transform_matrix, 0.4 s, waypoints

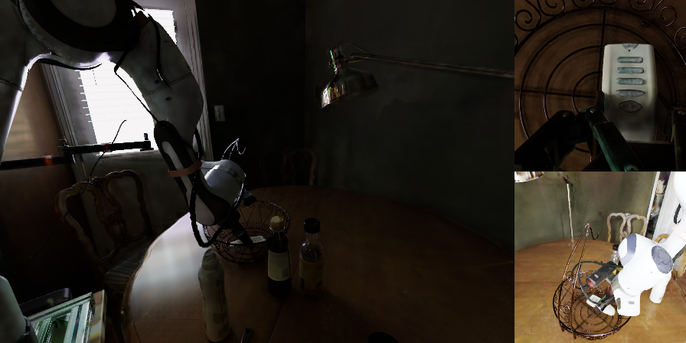R 531 150 37, 49 -6 -87, -12 -99 0, 49. Camera 233 -406 466, 51 82 -27, 84 -54 -5
matrix: 0.863 -0.123 0.490 0.531 -0.107 -0.992 -0.060 0.150 0.493 -0.001 -0.870 0.037; gripper: 0.049

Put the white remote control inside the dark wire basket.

matrix: 0.864 -0.123 0.488 0.532 -0.107 -0.992 -0.061 0.150 0.492 0.001 -0.871 0.037; gripper: 0.068
